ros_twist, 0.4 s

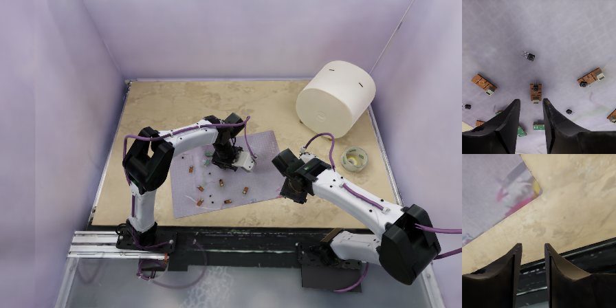R 172 -179 80, 31 -10 -95, -33 -94 -1, 26. L 303 67 31, -6 -22 -97, -94 33 -2, 25. Camera -139 -23 915, 48 7 -87, 8 -100 -3

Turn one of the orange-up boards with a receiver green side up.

right_twist: {linear: {x: 0.000, y: 0.000, z: 0.000}, angular: {x: 0.00, y: 0.00, z: 0.00}}
right_gripper: {position: 0.026}
left_twist: {linear: {x: 0.000, y: 0.019, z: -0.016}, angular: {x: 0.01, y: 0.02, z: 0.00}}
left_gripper: {position: 0.026}
